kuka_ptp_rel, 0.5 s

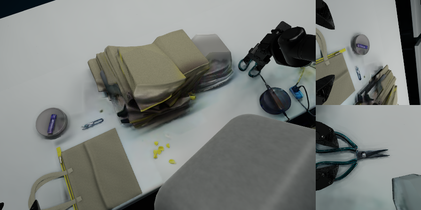R joints 103 -111 -66 -73 -163 4 -45, 417 -585 14, 9 -24 -96, -93 -37 0, 38. L joints 32 8 61 -140 1 45 -76, 273 453 224, 77 -29 -57, -36 -93 -1, 92. Camera 158 59 860, 31 -15 -94, -44 -90 0

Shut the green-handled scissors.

R: PTP_REL {A1 3.16, A2 0.40, A3 -4.59, A4 0.26, A5 1.63, A6 0.65, A7 -1.06}
R: GRIP(0.0)
